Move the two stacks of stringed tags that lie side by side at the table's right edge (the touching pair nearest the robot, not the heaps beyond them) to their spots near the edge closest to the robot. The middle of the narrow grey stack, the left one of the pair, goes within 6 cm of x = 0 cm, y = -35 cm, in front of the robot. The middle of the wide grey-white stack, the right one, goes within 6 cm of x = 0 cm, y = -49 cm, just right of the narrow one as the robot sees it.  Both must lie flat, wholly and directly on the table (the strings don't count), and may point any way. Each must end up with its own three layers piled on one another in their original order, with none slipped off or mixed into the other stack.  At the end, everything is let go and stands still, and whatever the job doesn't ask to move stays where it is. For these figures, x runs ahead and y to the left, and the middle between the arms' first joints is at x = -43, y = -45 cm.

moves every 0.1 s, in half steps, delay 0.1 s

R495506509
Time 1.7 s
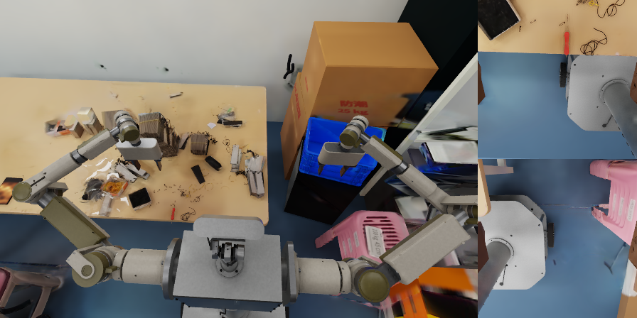C555 R598732393498600500600502493084 L407734402501600500600499499084

R480528530505498496500 L506502500
R459550558510496492500 L506504498
R436572576513492490500 L504502499
R410590588518488491500
R385604589519482493500 L504502499
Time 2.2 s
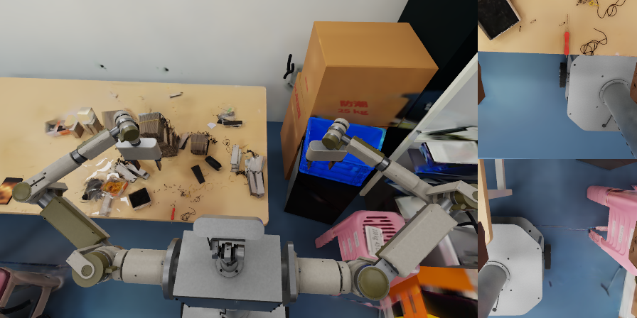C555 R585745412504599514600496498084 L407734402501600500600499499084

R360610580520478496500
R342610562522476502500
R331604540519472505500
R331592519516472508500
R346574502513476510500
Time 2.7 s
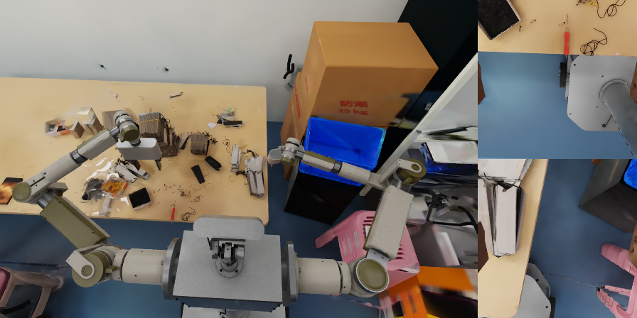C555 R545770430496593536598496521084 L407734402501600500600499499084

R380554490508482510500
R426532487505490507500
R470516489
R490508491
R495506493
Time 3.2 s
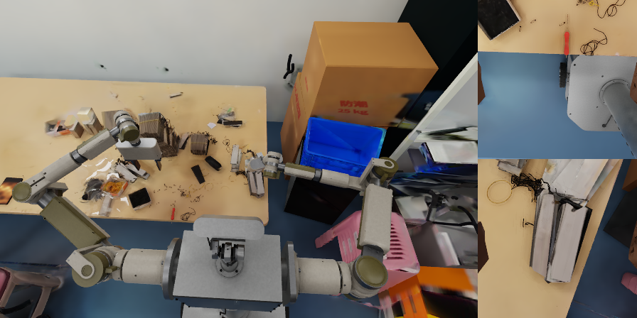C555 R527777430488591540596500530084 L407734402501600500600499499084

R495506493
R495504493
R495504493
R499504496
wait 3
R497516493499502498500
R493558473499506496500
R485598446499508498500
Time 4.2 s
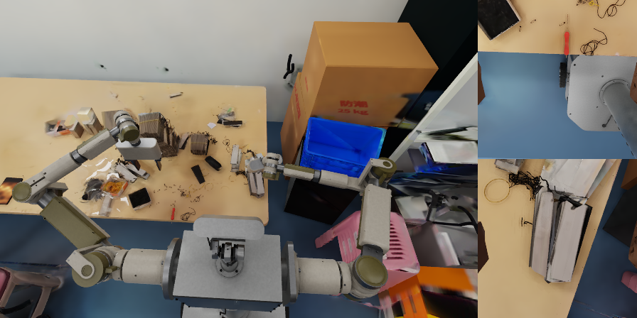C555 R527782428491591540596498526084 L407734402501600500600499499084

R476618424497510499500
R472614414498512501500
R472590419499510503500
R479556444499506503500
R490522476
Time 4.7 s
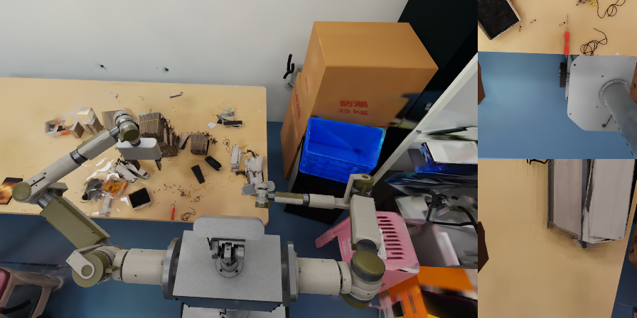C555 R521807409494591541599499517084 L407734402501600500600499499084

R498506494
hold
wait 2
R495510498498500501494
R490520496498500501494
R490524496497500499490
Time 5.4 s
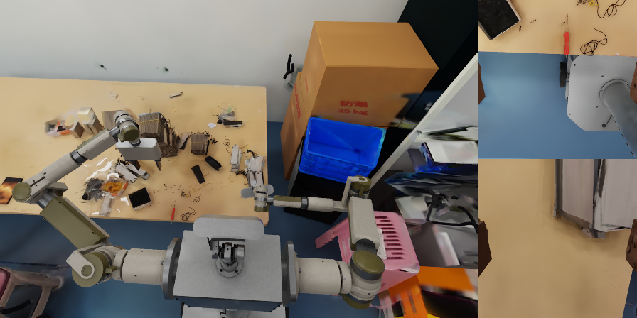C555 R520810408494591540599500516079 L407734402501600500600499499084

R487524494497500499491
R485524495497500499490
R487524494497500499492
R490524497498500501494
R491526499498500501495
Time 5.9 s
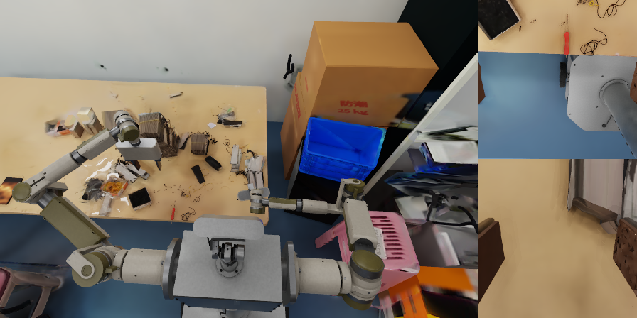C555 R517816407494592538599500516062 L407734402501600500600499499084

R496526501
R498526501
R499528503
R499528503
R506524504
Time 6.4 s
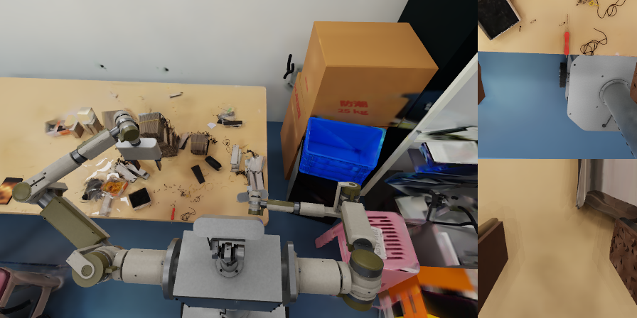C555 R516823408494592538599500516061 L407734402501600500600499499084

R510522504
R519512505
R526504505
R526500507
R528500506
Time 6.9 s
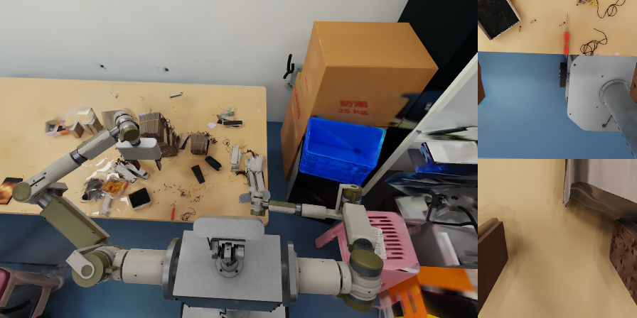C555 R520826409494593537599500516061 L407734402501600500600499499084

R516500507500500500494
R501500508500500500494
R495500515500500500490
R494502522500500500491
R494500524500500500495
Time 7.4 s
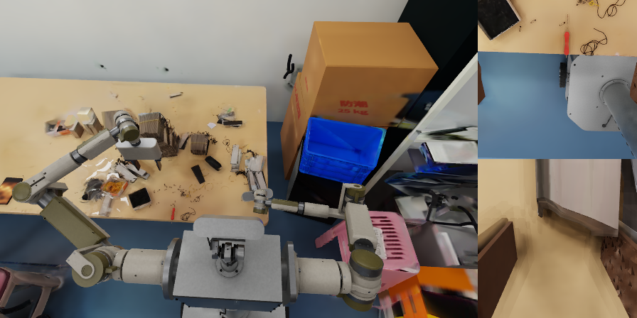C555 R522827412494593537599500516048 L407734402501600500600499499084

R494500524
R493500525
R494500524
R497500514
R496498512
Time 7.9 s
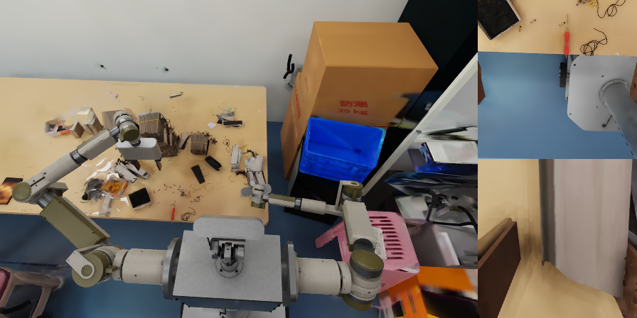C555 R521827418494593537599500516045 L407734402501600500600499499084

R496500517
R499500518
R499500513500500500495
R499500513500500500495
R499500513
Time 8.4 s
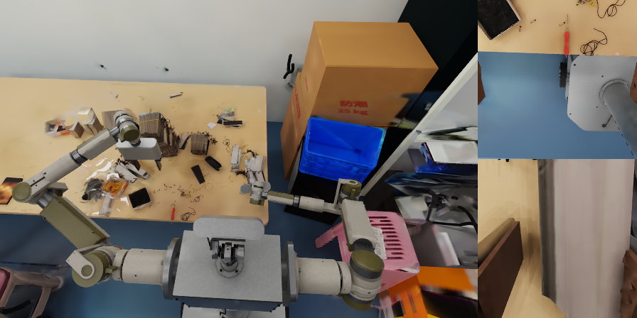C555 R520827422494593537599500516041 L407734402501600500600499499084

R498498512
R499498507
R500500504500500500494
R500500504499500498494
R499500503499500498488
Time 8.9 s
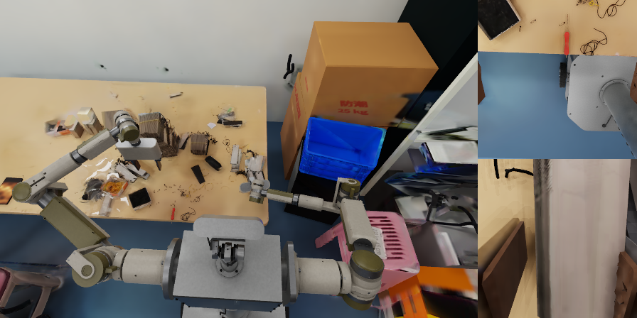C555 R520827424494593537599500516036 L407734402501600500600499499084

R498500501500500500488
R500500500500498500488
R500500500500500500494
R500492500500500500488
R500482500500500500494
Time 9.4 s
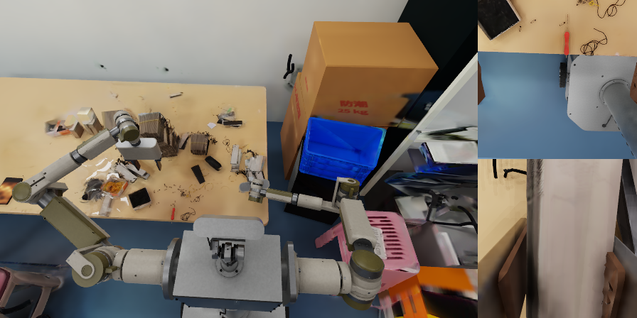C555 R519826424494593537599500516029 L407734402501600500600499499084

R501478502502500499494
R501478502503500501494
R500488500501500502504
hold
hold
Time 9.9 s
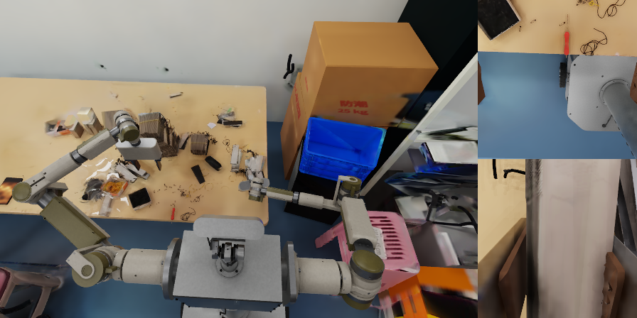C555 R519822424494593537599500517029 L407734402501600500600499499084

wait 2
R491500493500494500500
R483500485500490500500
R480500482500490500500
R480500482500490500500
R480502482500488500500
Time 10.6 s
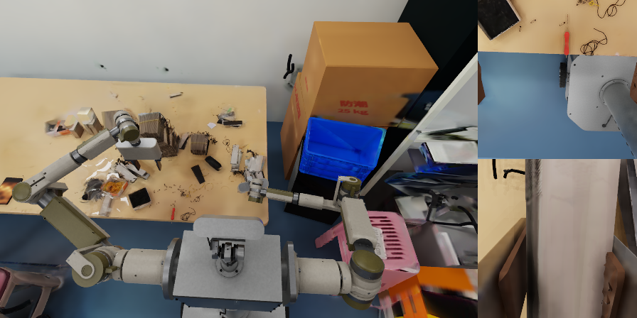C555 R516822421492592537597499523029 L407734402501600500600499499084

R480502482500488500500
R480500482500490500500
R479500480500490500500
R479500480498488501500
R480500482498488501500
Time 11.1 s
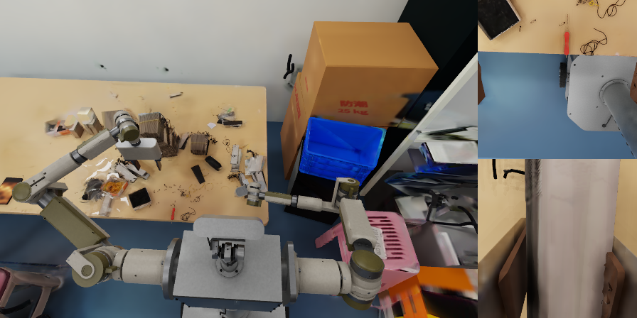C555 R511822416488593535594500534029 L407734402501600500600499499084

R481500484500490500500
R480500482500490500500
R479500480500488500500
R480500482500488500500
R482502481500490500500
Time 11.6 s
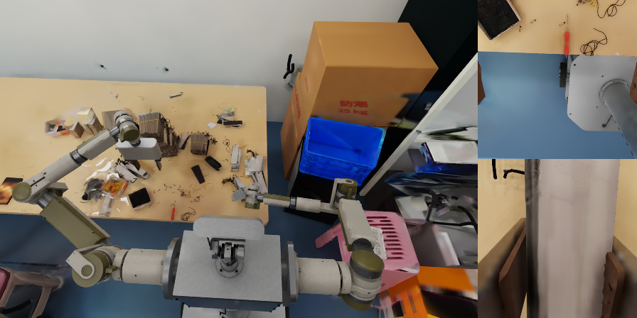C555 R505822412484593534590499544029 L407734402501600500600499499084

R479500480500490500500
R479500480500488500500
R480500482500488500500
R480500482500490500500
R480500482500490500500
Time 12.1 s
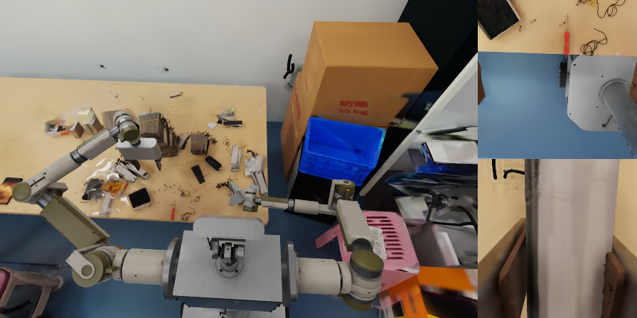C555 R500822407481593532585499553029 L407734402501600500600499499084

R480502482500488500500
R480502482500488500500
R479500480500490500500
R479500480500490500500
R480500482500490500500
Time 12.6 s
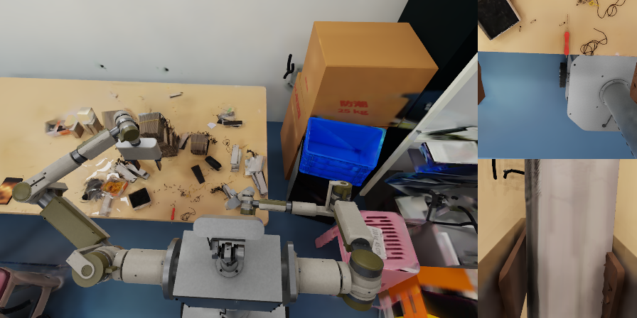C555 R494822402478593530579499562028 L407734402501600500600499499084

R480500482500490500500
R479500480498488501500
R479500480498488501500
R481504484500490500500
R481506484500490500500
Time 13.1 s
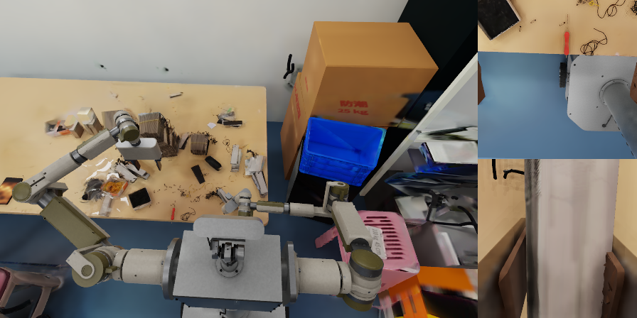C555 R489822397474593527572499570028 L407734402501600500600499499084

R488514487500494500500
R495524493
R499518496
R499510498
R500506500500498500540
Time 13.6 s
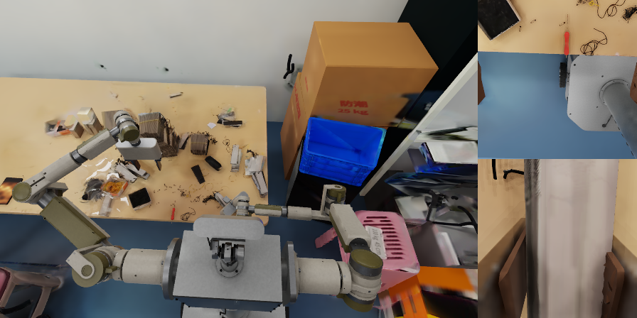C555 R487826395474593526570500571028 L407734402501600500600499499084

R500502500500498500540
R500498500500500500535
R500494500500500500516
R502484499500504500500
R506476498500506500500
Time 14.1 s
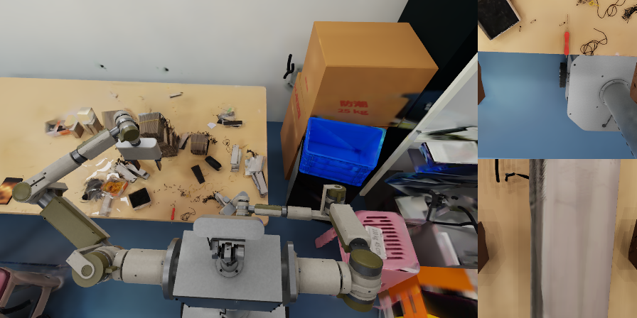C555 R487825395473593527570499571084 L407734402501600500600499499084

R506474498500506500500
R506474500500508500500
R507474501500508500500
R509476501500508500500
R510476503500510500500
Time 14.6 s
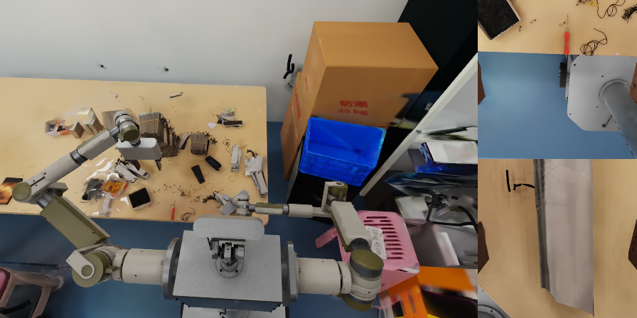C555 R488818394475593528575500566084 L407734402501600500600499499084

R510476504500510500500
R508474503500508500500
R510474503500510500500
R510476504502510499500
R509476505502508499500
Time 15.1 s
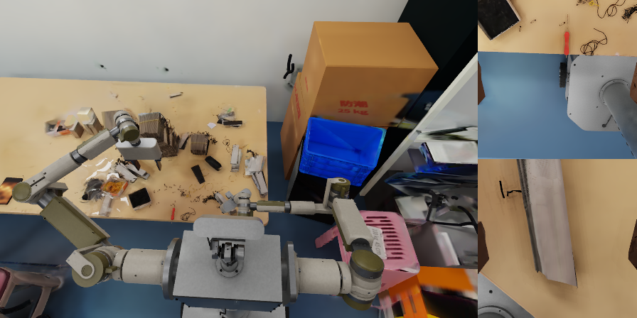C555 R491811395478593531581499558084 L407734402501600500600499499084

R505486502
R501496502
hold
hold
R525504518500506500500
R587506566500520500500
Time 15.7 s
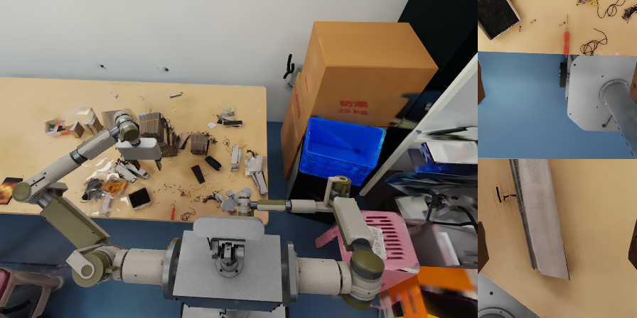C555 R493809396479593532583500556084 L407734402501600500600499499084

R657502611502534499500
R694490629504540500500
R685482611505538502500
R628482571505526502500
R552492528502510499500
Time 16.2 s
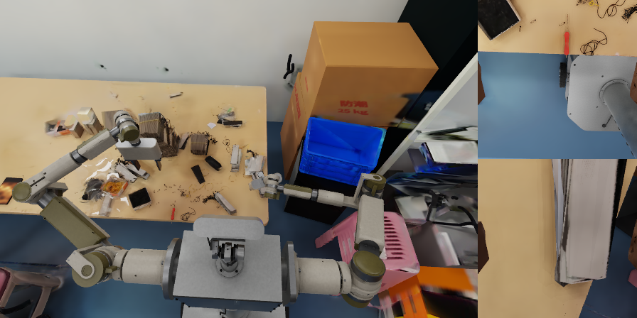C555 R536807424489591540596499527084 L407734402501600500600499499084

R510498504
hold
hold
hold
R497512503
R496522506498502501500
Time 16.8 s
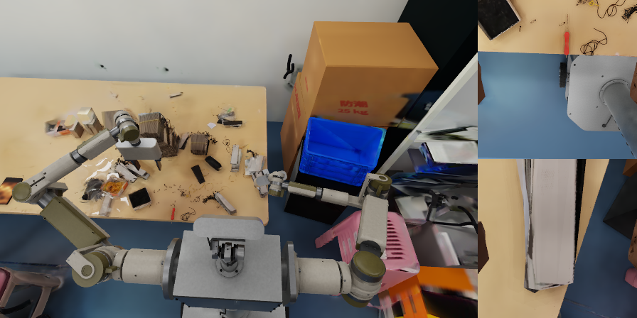C555 R536807425490591540596499527084 L407734402501600500600499499084

R493526505496502500500
R493526505496502500500
R494526507
R494526507497500499500
R497514503
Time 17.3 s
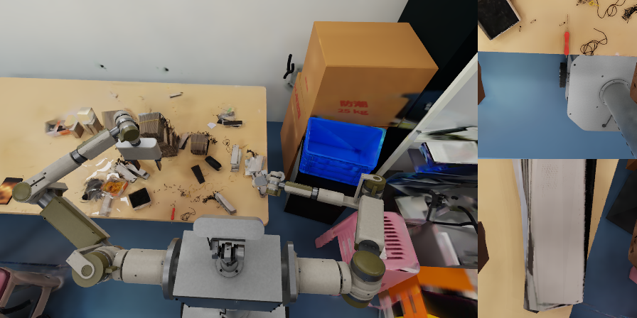C555 R535814427491592537597499525084 L407734402501600500600499499084

R497512503
R496518506
R498516505
R498514505
R498514505
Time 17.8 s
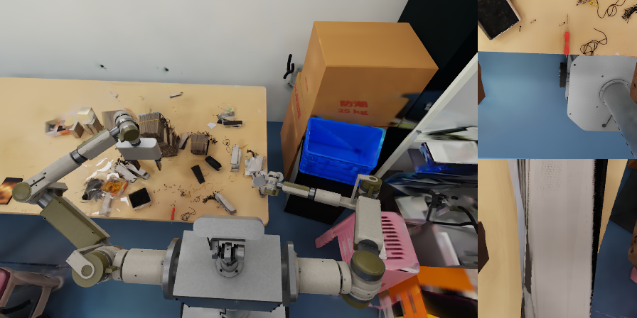C555 R535818428491593537597500525084 L407734402501600500600499499084

R497514503
R497510503
R499510503500500500495
R500510504
R500510504
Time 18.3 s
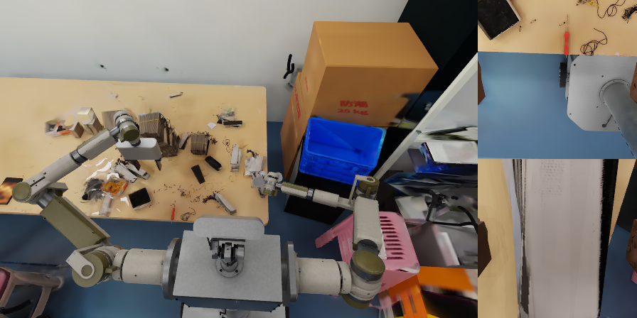C555 R534821429491593537597500525080 L407734402501600500600499499084

R499510503
R498508501
R499506503
R499506503
R499506503
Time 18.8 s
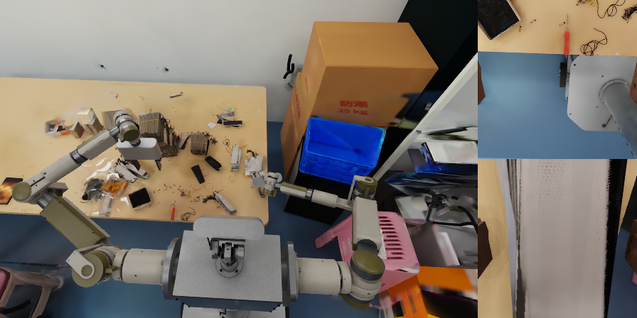C555 R534823430491593537597500525080 L407734402501600500600499499084

R499506503
R498504501
R498504501
R501504502
R500504500
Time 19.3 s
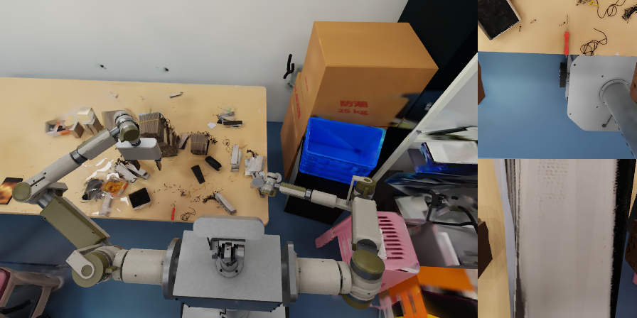C555 R534824431491593537597500525080 L407734402501600500600499499084

R498504501
R499506503
R499504503
R500504500
R500504500500500500495
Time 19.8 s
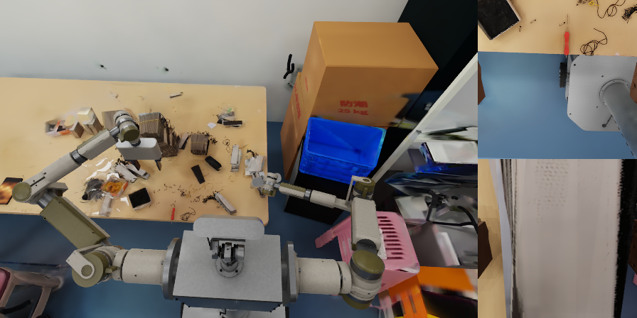C555 R533826431491593537597500525080 L407734402501600500600499499084

R499504503500500500495
R499502503500500500494
R500502500500500500494
R500500500500500500494
R500500500500500500494
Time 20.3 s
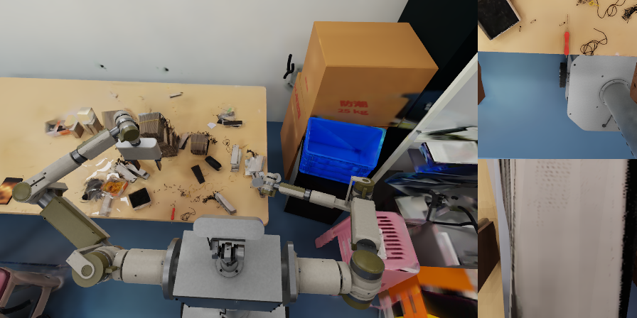C555 R533826431491593537597500525068 L407734402501600500600499499084

R502500499500500500494
R500500500500500500494
R500500500500500500494
R500500500500500500494
R500500500500500500494
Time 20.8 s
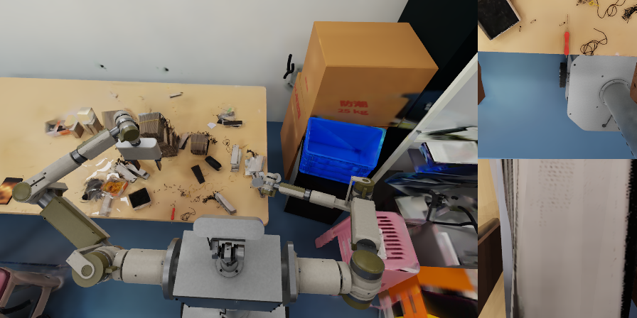C555 R533826431491593537597500525058 L407734402501600500600499499084

R500500500500500500494
R500500500500500500495
R493498494500492500495
R487496488500484500507
R485498484500482500500
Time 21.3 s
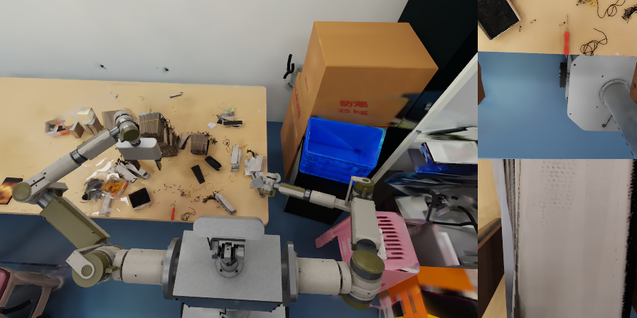C555 R531826430489592536595500531057 L407734402501600500600499499084

R485500484500484500500
R486500486500484500500
R484500487500482500500
R483500485500482500500
R485500484500484500500
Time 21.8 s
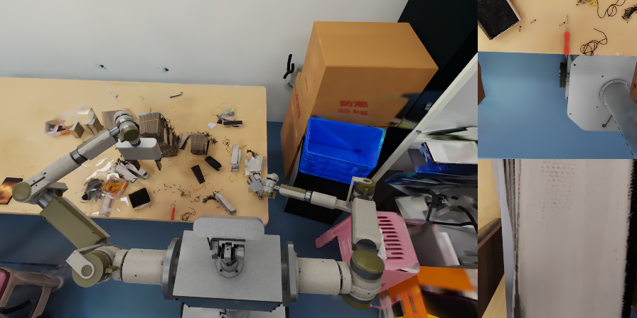C555 R527825426483592534588499547057 L407734402501600500600499499084

R485500484500484500500
R482500483500482500500
R482500483500482500500
R484500483500484500500
R484500481500486500500
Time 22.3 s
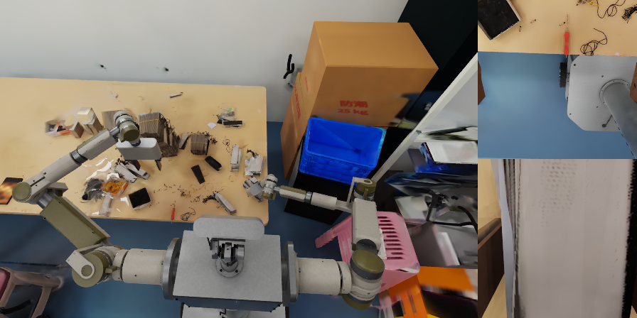C555 R522825422478592531579499561057 L407734402501600500600499499084

R483500479500486500500
R483500479500488500500
R483500479500490500500
R483500479500490500500
R485502478500492500500
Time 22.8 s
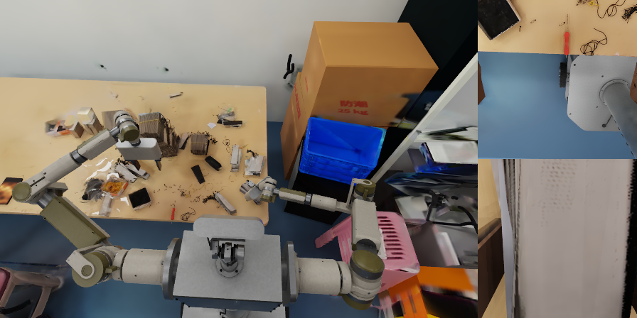C555 R518826416474592528572499569057 L407734402501600500600499499084

R485502478500494500500
R485500478
R486500476500496500500
R486500476
R487500477
